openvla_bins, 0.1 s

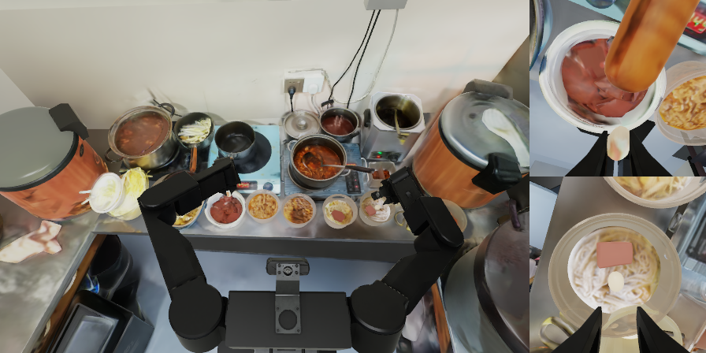R 483 94 1313, -16 49 85, -36 -84 41, 28. L -146 64 1291, 0 59 81, 94 -28 20, 17. Camera 1331, -1 -50 -87

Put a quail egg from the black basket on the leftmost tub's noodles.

128 128 128 128 128 128 73 148 132 134 129 129 128 36
